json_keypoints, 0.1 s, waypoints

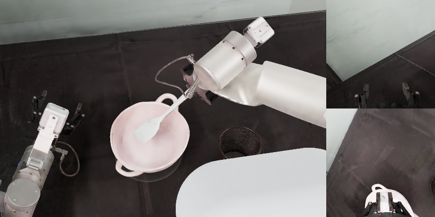R 535 -49 156, 45 7 -89, -71 -57 -40, 15. L 574 233 92, 94 -29 -15, -33 -89 -32, 70. Camera -102 99 1055, 55 -7 -83, -13 -99 0
{"right": {"points": [480.9, -56.8, 263.0, 547.5, -38.9, 163.3, 522.3, -59.1, 149.0]}, "left": {"points": [460.5, 268.0, 110.2, 559.2, 192.6, 78.1, 588.6, 273.0, 106.9]}}

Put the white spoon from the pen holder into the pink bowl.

{"right": {"points": [485.5, -77.0, 208.2, 542.7, -54.9, 104.6, 528.1, -65.7, 96.2]}}
